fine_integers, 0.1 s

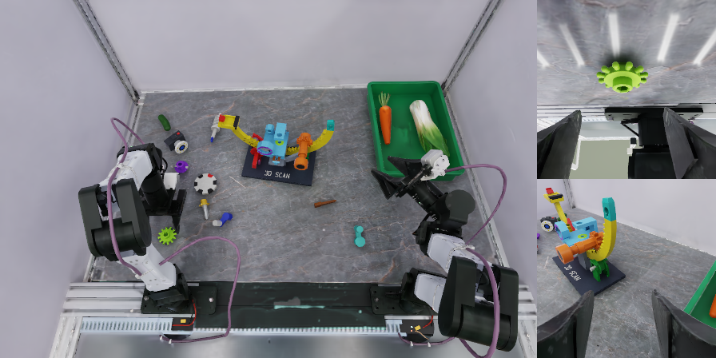R 295 -235 202, 76 64 14, 65 -76 0, 55. L 184 361 60, -27 0 -96, 0 -100 0, 80. Camera -149 24 948, 48 4 -88, 1 -100 -4
29532,-23476,20211,-16643,-6094,-19240,5494,18417,36145,5956,-31105,53,4201,8034

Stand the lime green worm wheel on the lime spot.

29529,-23467,20231,-16629,-6108,-19252,5484,18793,36060,4552,-31080,318,4208,7282
